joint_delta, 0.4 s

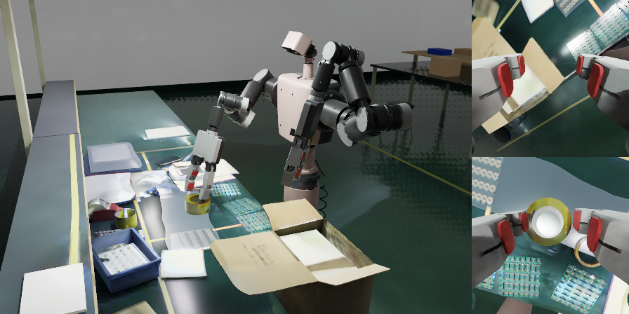R joints -40 121 -154 65 19 -98 -126, 487 -39 80, 32 11 -94, 31 -95 0, 89. L joints -69 28 158 111 24 133 -43, 299 457 314, 28 0 -96, -65 -74 -19, 106. Camera 908 1615 865, -32 -88 -34, -94 34 0

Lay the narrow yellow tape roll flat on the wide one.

R458480511615445347707515 L500500500500500500500501
